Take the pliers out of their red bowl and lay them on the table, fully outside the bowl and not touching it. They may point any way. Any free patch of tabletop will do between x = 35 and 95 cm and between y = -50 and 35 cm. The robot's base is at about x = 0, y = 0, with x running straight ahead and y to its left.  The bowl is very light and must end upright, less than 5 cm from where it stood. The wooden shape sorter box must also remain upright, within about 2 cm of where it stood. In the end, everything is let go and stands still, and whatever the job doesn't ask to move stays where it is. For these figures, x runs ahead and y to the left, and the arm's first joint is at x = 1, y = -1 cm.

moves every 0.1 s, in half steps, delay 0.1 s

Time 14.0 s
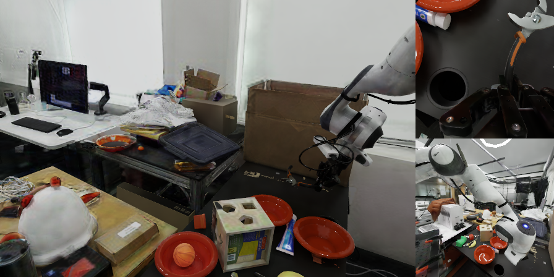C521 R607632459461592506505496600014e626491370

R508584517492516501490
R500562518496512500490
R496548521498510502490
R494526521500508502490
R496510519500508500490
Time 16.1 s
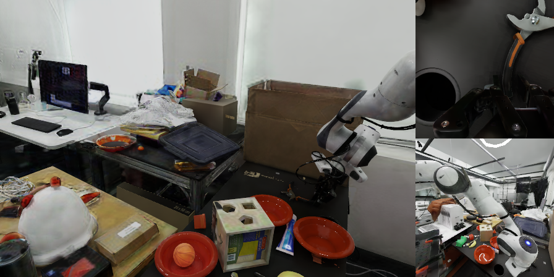C521 R608648462461592505514500599031e628507373

R502500496
R502500496
R500500496
R502500496
R502500496
R504500496
R504500496
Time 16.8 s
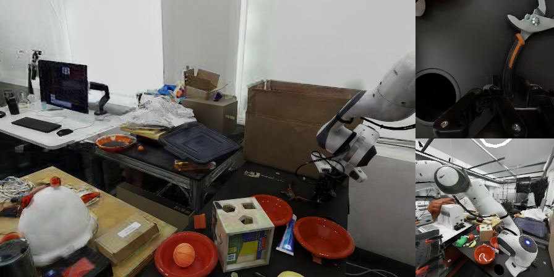C521 R608648461462592505514500599032e627507373

R502476498500500500514
R502450500500500498514
R504412498500500498531
R504378496500500500521
R507358489498500502534
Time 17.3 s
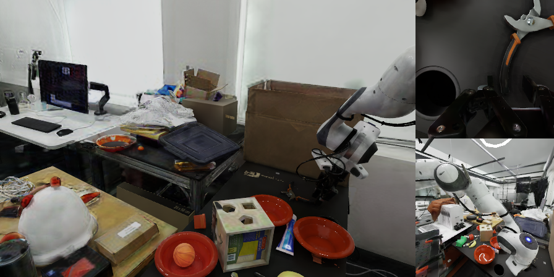C521 R609645462463593505513500599046e627505373

R510350483498500502527
R511372477496500502525
R509396473496500502516
R503434472496500502507
R499464474
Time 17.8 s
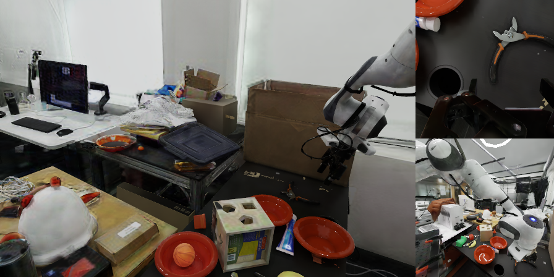C521 R611622464464593507514498599087e626486369

R498484478
R496492484
R497492490
R495490494
R496490496
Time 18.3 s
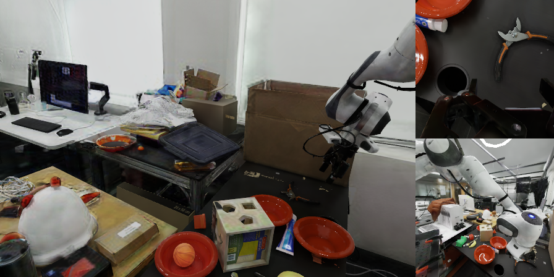C521 R612620461464593505514500599087e626483368

R496492498
R498496500
hold
hold
hold
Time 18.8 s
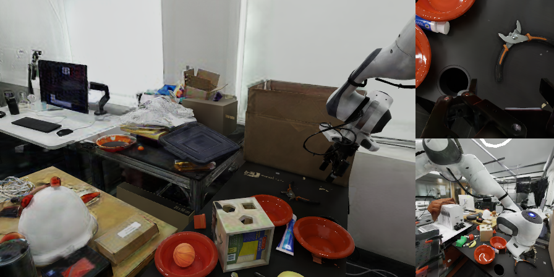C521 R611618461463593505514500599087e626481368

hold
hold
hold
hold
hold
